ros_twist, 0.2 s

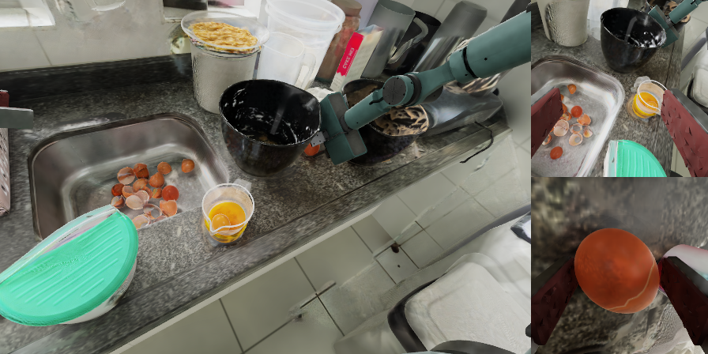R 669 -428 33, 43 3 -90, 90 10 43, 48. L 584 99 299, 31 -82 -48, -86 -46 22, 56. Base. Head -26 55. Camera 301 -23 493, 51 -38 -77, -41 -90 18

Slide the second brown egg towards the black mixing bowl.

right_twist: {linear: {x: 0.000, y: 0.000, z: 0.000}, angular: {x: 0.00, y: 0.00, z: 0.00}}
right_gripper: {position: 0.057}
left_twist: {linear: {x: 0.000, y: 0.000, z: 0.000}, angular: {x: 0.00, y: 0.00, z: 0.00}}
left_gripper: {position: 0.056}
cmd_vel: {linear: {x: 0.000, y: 0.000}, angular: {z: 0.00}}
head: {pan: 0.00, tilt: 0.00}
